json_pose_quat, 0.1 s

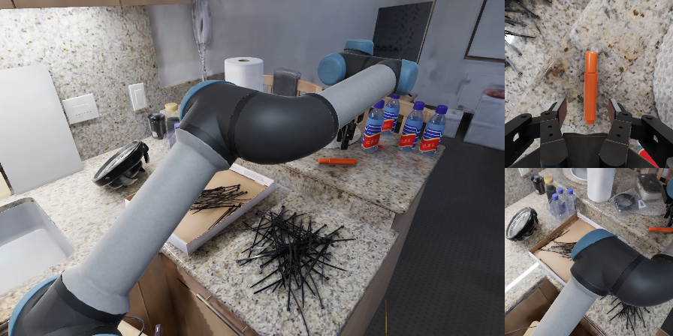R 847 49 206, 0 0 -100, 82 58 0, 50. Camera -13 -236 619, 68 52 -51, 60 -80 0
{"arm": {"position": [0.847, 0.049, 0.206], "rotation": [0.000, -0.461, -0.888, -0.003], "gripper": 0.050}}

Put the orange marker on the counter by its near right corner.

{"arm": {"position": [0.850, 0.050, 0.183], "rotation": [0.001, -0.461, -0.887, -0.002]}}
